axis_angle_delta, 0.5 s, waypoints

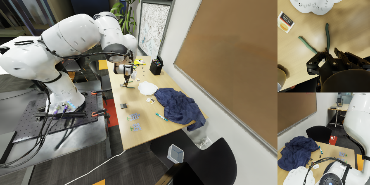R 470 243 51, -3 1 -100, -53 -85 1, 36. Camera 250 -507 754, 33 61 -73, 92 -37 10

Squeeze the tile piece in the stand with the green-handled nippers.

position: 0.6 0.4 -0.1; rotation: -0.62 -0.78 0.11 1.4; gripper: 3.6
